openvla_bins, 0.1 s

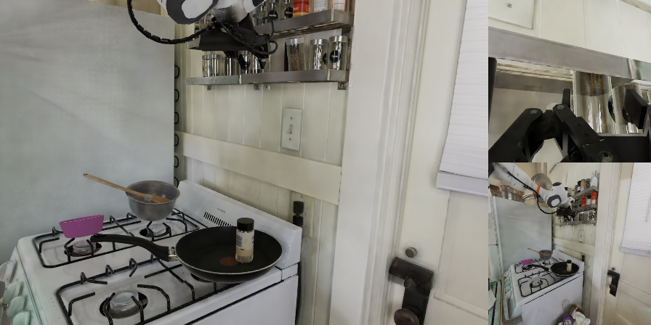R 24 -275 920, 30 46 84, -91 -13 39, 56. Camera 456, 4 -98 -19

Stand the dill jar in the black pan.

128 128 128 128 127 128 164
